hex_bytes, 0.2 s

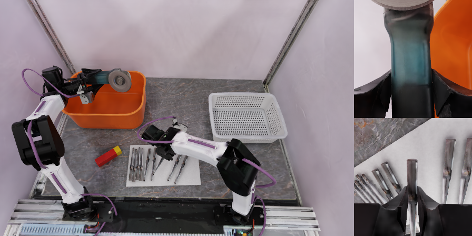R -41 842 361, 5 90 44, 88 17 -45, 13. L -333 661 643, 89 9 44, 7 94 -34, 56. Camera 913, 1 84 55, 100 -1 0

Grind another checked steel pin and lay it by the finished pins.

8B556C6A99AF71F948FFF7FE8007FC800800800CC8
